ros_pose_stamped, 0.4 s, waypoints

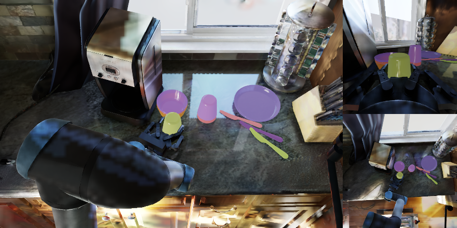R 548 -92 49, 88 -46 -7, -46 -89 -2, 66. Camera -85 -101 997, 58 1 -81, 2 -100 0
pose: {position: {x: 0.5483, y: -0.0916, z: 0.0491}, orientation: {x: 0.710, y: -0.180, z: 0.663, w: 0.158}}
gripper: {position: 0.0659}

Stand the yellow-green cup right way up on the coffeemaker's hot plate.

pose: {position: {x: 0.5405, y: -0.0887, z: 0.0767}, orientation: {x: 0.698, y: -0.221, z: 0.671, w: 0.117}}
gripper: {position: 0.0259}
